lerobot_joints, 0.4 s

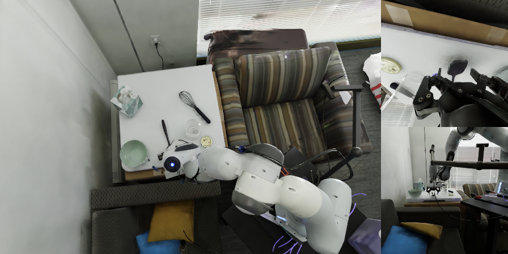R joints 27 51 -5 -104 -43 164 89, 616 249 20, 32 -14 -94, 40 92 0, 87. Camera 365 315 1299, 22 -18 -96, -65 -76 0
{"j1.pos": 27.3, "j2.pos": 51.1, "j3.pos": -5.0, "j4.pos": -103.9, "j5.pos": -43.3, "j6.pos": 164.3, "j7.pos": 88.8, "grip.pos": 100}

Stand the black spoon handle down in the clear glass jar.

{"j1.pos": 27.0, "j2.pos": 51.9, "j3.pos": -4.5, "j4.pos": -102.9, "j5.pos": -41.9, "j6.pos": 163.7, "j7.pos": 88.3, "grip.pos": 100}
